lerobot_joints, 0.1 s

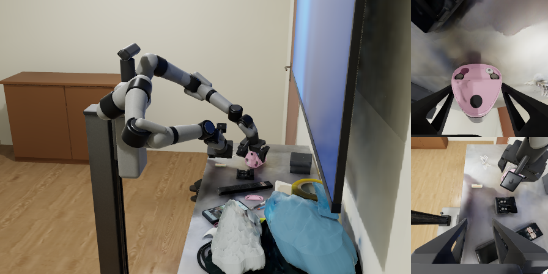R joints -34 66 -45 -131 27 27 -48, 374 -44 125, 1 70 -71, 100 -1 0, 49. L joints -55 36 -65 -88 -39 14 -77, 521 160 38, 14 23 -96, -84 55 1, 89. Camera 467 -1758 836, -9 94 -34, 100 9 0
{"right_j1.pos": -34.0, "right_j2.pos": 65.6, "right_j3.pos": -45.2, "right_j4.pos": -131.1, "right_j5.pos": 26.6, "right_j6.pos": 27.0, "right_j7.pos": -47.5, "right_grip.pos": 54, "left_j1.pos": -54.5, "left_j2.pos": 35.6, "left_j3.pos": -64.7, "left_j4.pos": -87.7, "left_j5.pos": -39.1, "left_j6.pos": 13.5, "left_j7.pos": -76.6, "left_grip.pos": 99}

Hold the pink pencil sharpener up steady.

{"right_j1.pos": -34.0, "right_j2.pos": 65.6, "right_j3.pos": -45.2, "right_j4.pos": -131.1, "right_j5.pos": 26.6, "right_j6.pos": 27.0, "right_j7.pos": -47.5, "right_grip.pos": 39, "left_j1.pos": -54.5, "left_j2.pos": 35.7, "left_j3.pos": -64.7, "left_j4.pos": -87.8, "left_j5.pos": -39.0, "left_j6.pos": 13.5, "left_j7.pos": -76.6, "left_grip.pos": 54}
